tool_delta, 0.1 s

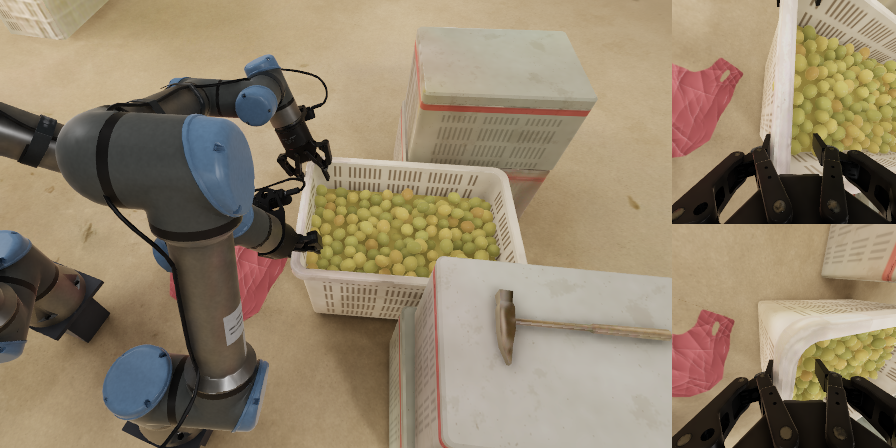R -49 798 701, 38 88 -30, 92 -39 0, 56. L -68 791 477, 37 88 31, 92 -39 0, 56. Camera 1073, 0 82 57, 100 0 0

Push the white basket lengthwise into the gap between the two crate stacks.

R498504498499500502501 L500499500498500499501
